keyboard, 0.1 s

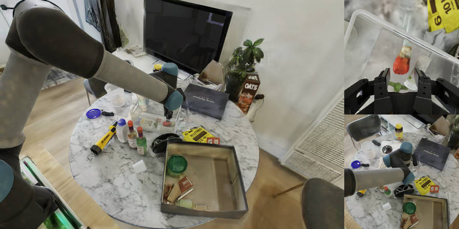R -1 651 679, -2 100 -6, 23 -5 -97, 43. Camera 729, 3 68 73, 100 -4 0

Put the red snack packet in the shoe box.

> a1 f2 x1
